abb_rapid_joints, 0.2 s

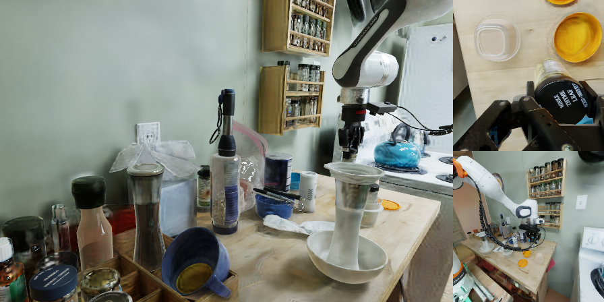R joints -8 11 -21 -126 6 134 -29, 472 -267 133, -3 1 -100, 8 100 0, 49. Camera 110 716 339, 68 -71 -21, -72 -69 2
MoveAbsJ [-8.0,10.6,-21.5,-125.6,5.6,133.9,-29.3], vmax, fine, tool0;
g_MoveTo 49.3;

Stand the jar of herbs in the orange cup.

MoveAbsJ [-6.5,3.8,-21.7,-133.8,3.1,137.4,-26.0], vmax, fine, tool0;
g_MoveTo 9.6;
